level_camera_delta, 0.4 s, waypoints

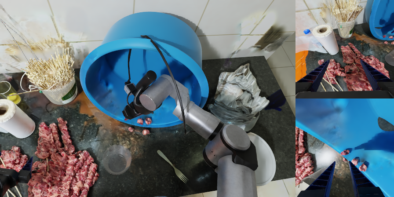R 24 847 342, -32 94 12, 83 22 51, 45. L -364 763 139, 7 58 81, 99 2 -10, 103. Camera 959, 10 89 45, 99 -12 0

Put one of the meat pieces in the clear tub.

R499510506500491500505
